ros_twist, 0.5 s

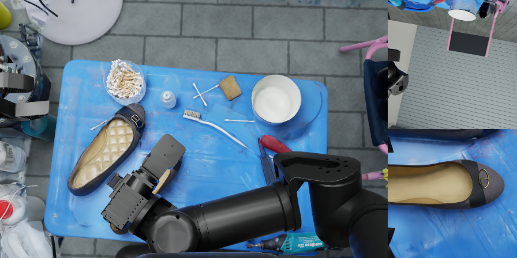R 207 106 106, 4 6 -100, -65 -76 -7, 80. L 389 234 287, 0 -100 -4, 17 -4 98, 94. Camera 171 -3 1089, 17 -1 -98, -7 -100 0

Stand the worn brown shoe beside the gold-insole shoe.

right_twist: {linear: {x: 0.001, y: 0.000, z: -0.001}, angular: {x: 0.00, y: 0.00, z: 0.00}}
right_gripper: {position: 0.080}
left_twist: {linear: {x: 0.000, y: 0.000, z: 0.000}, angular: {x: 0.00, y: 0.00, z: 0.00}}
left_gripper: {position: 0.094}
